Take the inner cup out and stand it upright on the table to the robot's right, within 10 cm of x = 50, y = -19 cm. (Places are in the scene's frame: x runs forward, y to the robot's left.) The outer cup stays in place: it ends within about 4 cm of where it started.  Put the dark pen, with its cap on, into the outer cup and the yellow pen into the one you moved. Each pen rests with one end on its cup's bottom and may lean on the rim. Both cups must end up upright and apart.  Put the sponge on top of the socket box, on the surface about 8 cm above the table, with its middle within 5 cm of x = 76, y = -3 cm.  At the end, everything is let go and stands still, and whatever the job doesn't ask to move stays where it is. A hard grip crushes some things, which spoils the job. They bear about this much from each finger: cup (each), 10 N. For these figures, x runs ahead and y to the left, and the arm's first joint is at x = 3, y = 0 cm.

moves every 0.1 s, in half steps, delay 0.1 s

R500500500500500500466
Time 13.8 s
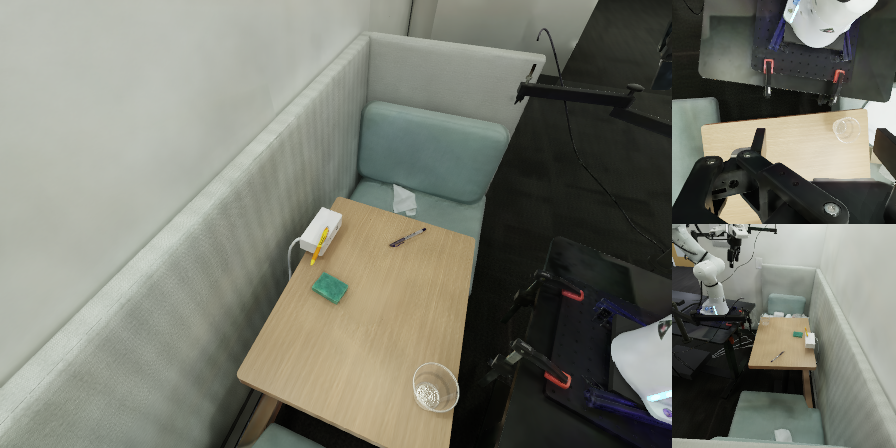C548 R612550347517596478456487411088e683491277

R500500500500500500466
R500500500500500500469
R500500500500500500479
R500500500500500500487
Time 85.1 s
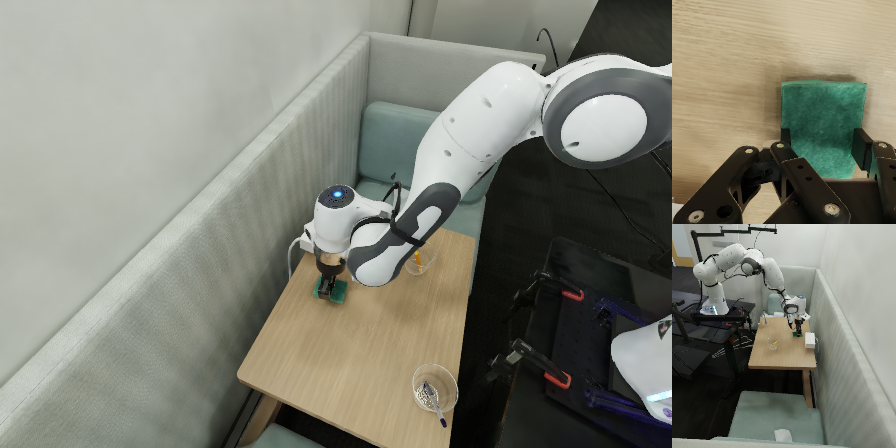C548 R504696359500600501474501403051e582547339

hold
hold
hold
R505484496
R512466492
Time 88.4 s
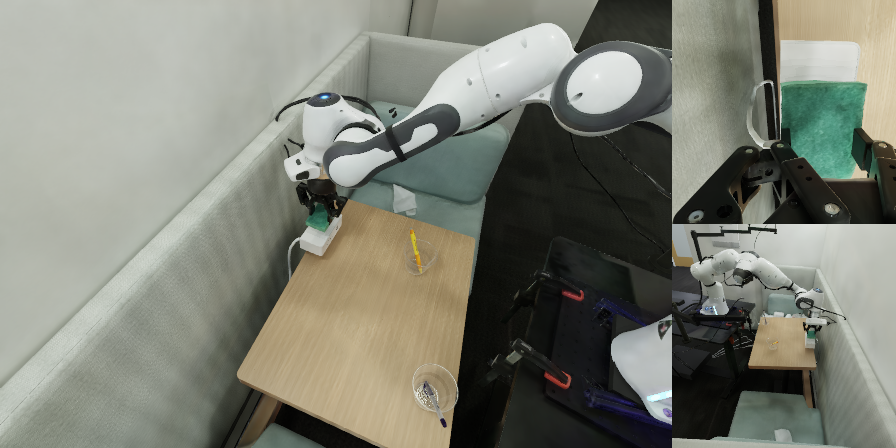C548 R496669399499600499591500458051e594551355

R497492503
R500494500
R501496497
R503498497
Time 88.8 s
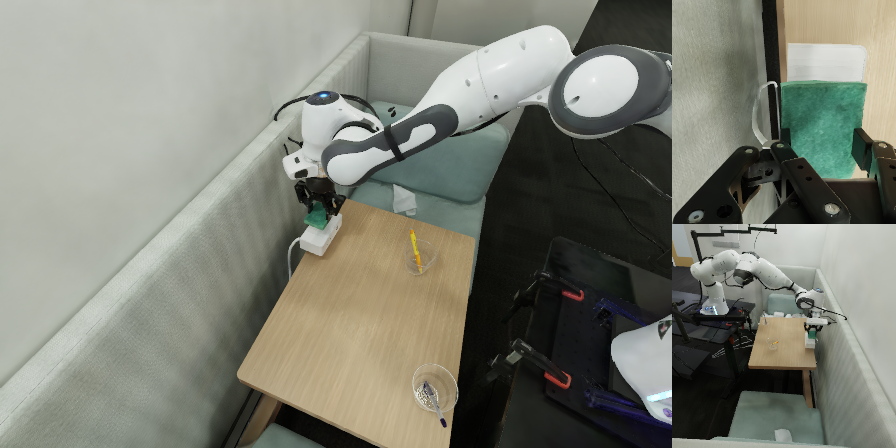C548 R495668400499600499591501458051e594552355

R506498498
R506498498
R506498498
R506498498
R506498498
R506498498
R506498498
R504498499
R504498499
R503496501
R503496501
R503498501
hold
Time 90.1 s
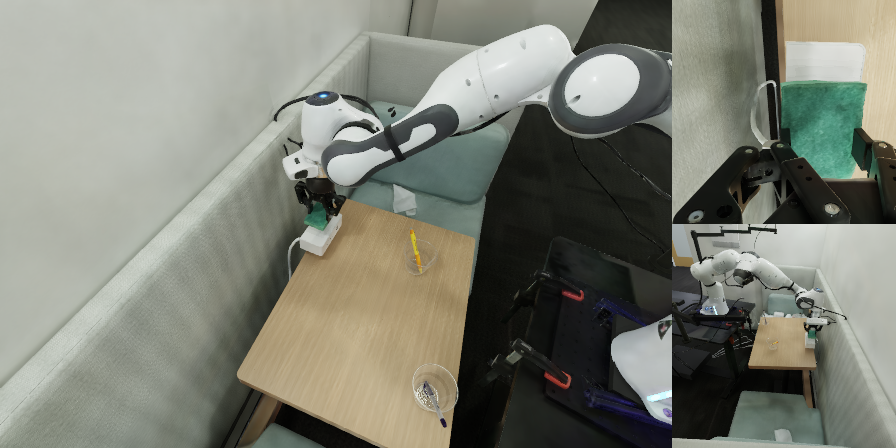C548 R495668400499600499591500458051e594551355

R503518501
R501536502
R498544501
R494548502
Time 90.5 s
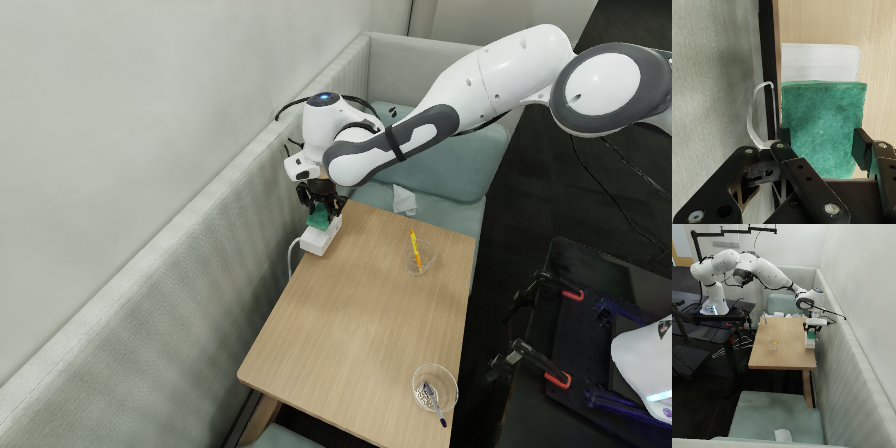C548 R497669400500600499591499458051e594551355

R488540502
R482530504
R479520507
R478516510
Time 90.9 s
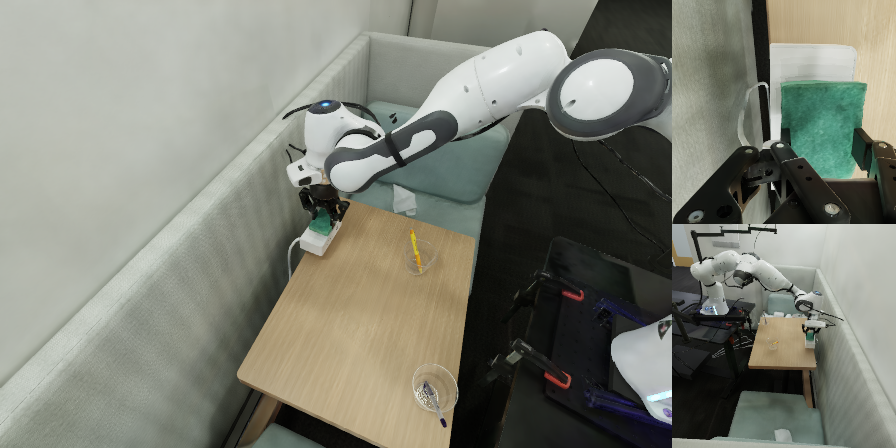C548 R498673399501600498591498458051e594553355

R480514509503500503537
R484512508503500501537
R489508504503500501536
R495504504500500500528
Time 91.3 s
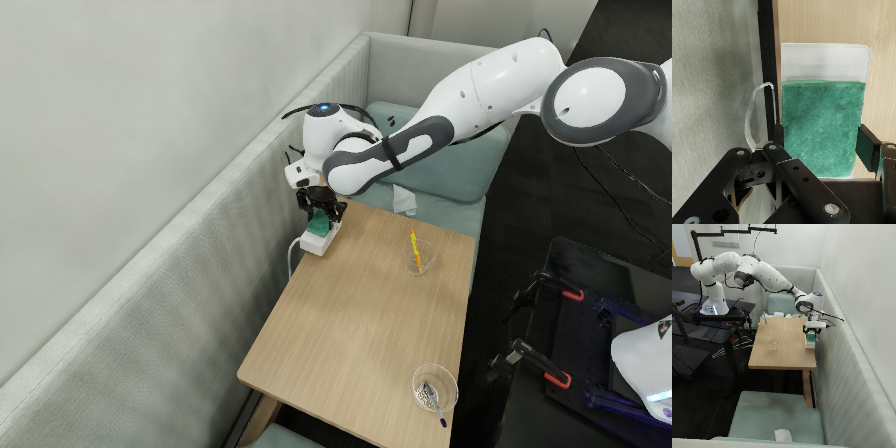C548 R496675400500600499591500458065e593555355

R499500503500500500519
R503498503500500500510
R504498501
R504498499
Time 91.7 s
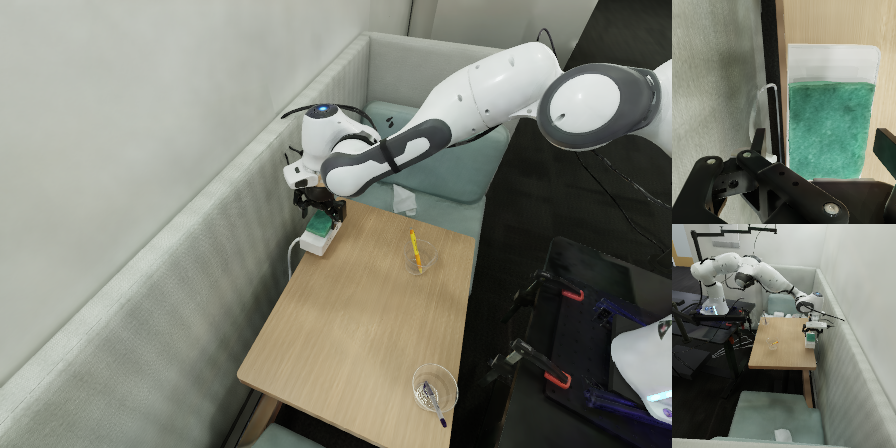C548 R495675400499600500591501457088e592556354

R503498497
R503498497
R503498497
R503498497
R503498497
R503498497
R503498497
R503498497
R503498497
R503498497
R503498497
R504498499
R504496499
R502496499
R503496501
R503496501
hold
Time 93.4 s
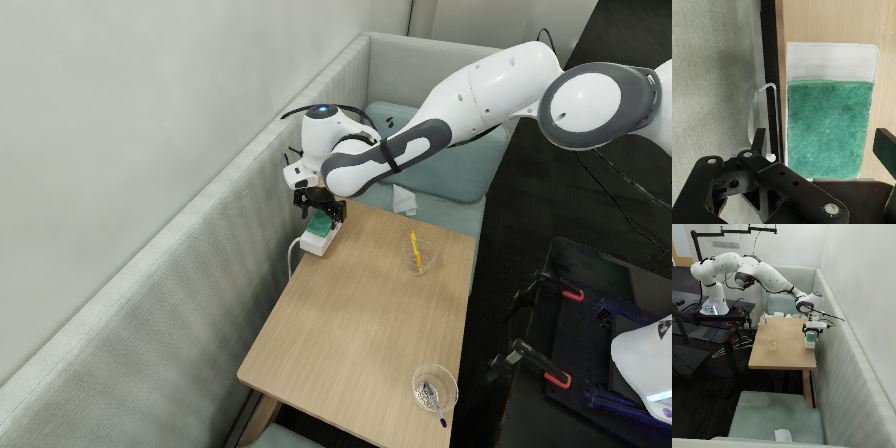C548 R495675400499600500591501458088e592556354

hold
hold
hold
hold
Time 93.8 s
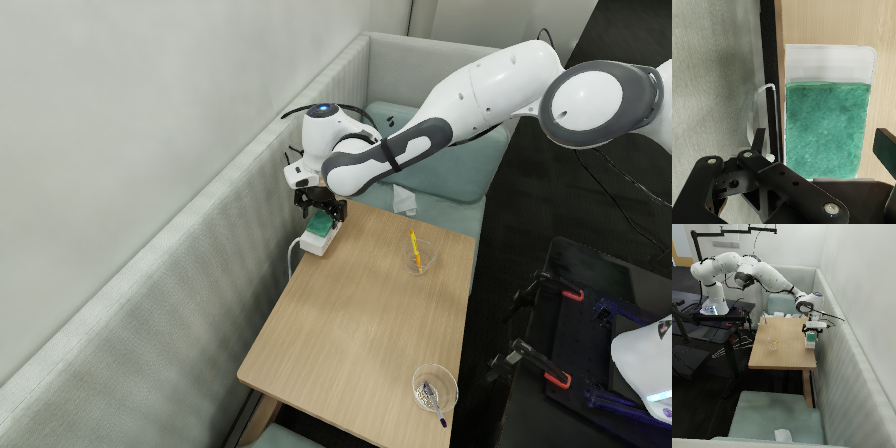C548 R496675400499600500591500458088e593555355

R504484494
R510466492
R510436492
R508412493
R511402488
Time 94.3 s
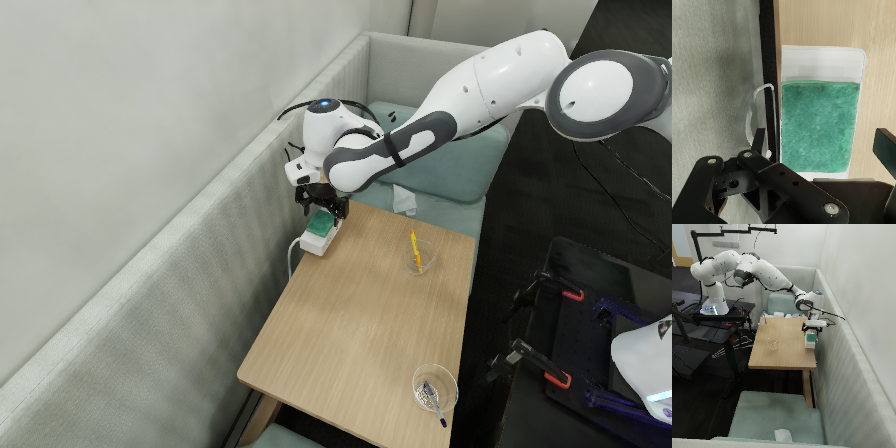C548 R497670400500600500591500459088e594551355

R517404481
R530414470495504498500
R540422463495506498500
R538442463495506498500
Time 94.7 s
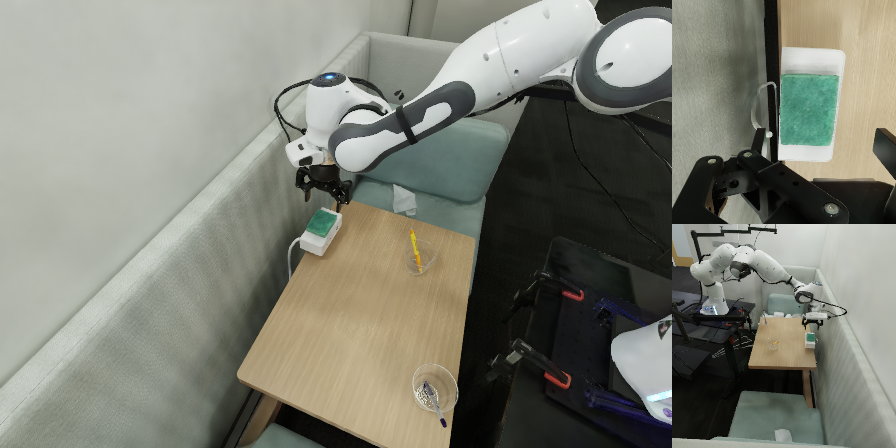C548 R498657400499600501592502460088e597540355

R535456466496506499500
R522474473496506499500
R510486480496506501500
R499492485497506503500
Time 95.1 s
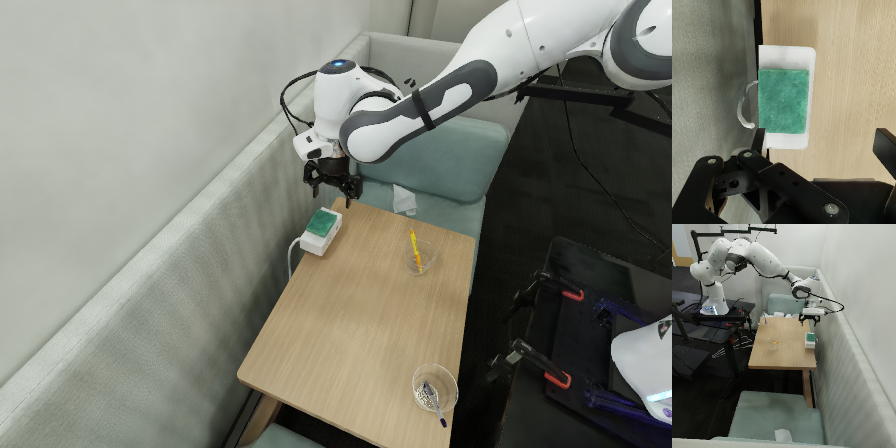C548 R504651397501600501592500460088e601532354

R492494488497506503500
R486494490498506505500
R485494493498506505500
R485494495498506505500
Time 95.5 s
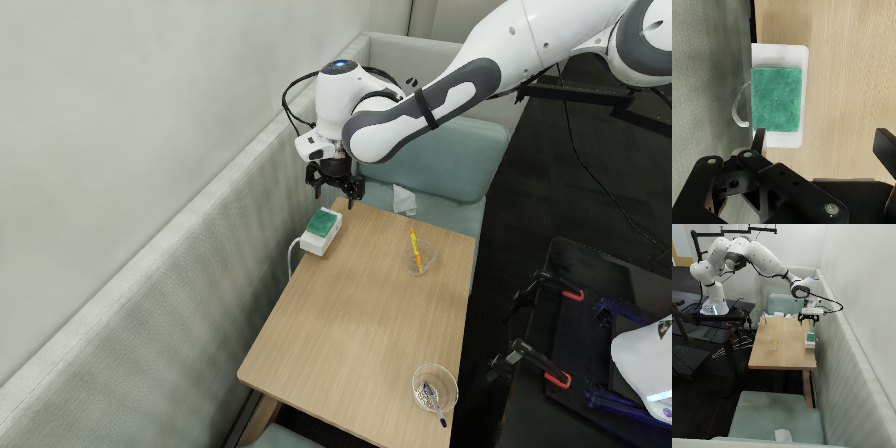C548 R505651396501600500592499460088e602531354

R490496497
R494498500
hold
hold
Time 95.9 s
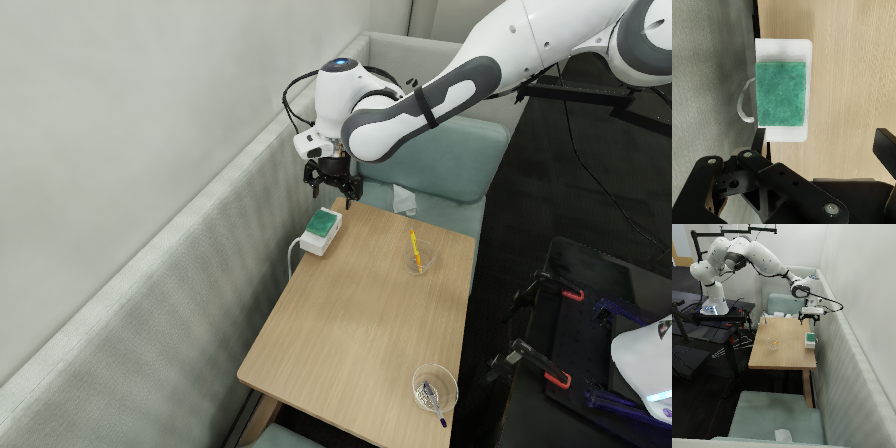C548 R503650395499600499591500458088e602531354

hold
hold
hold
hold
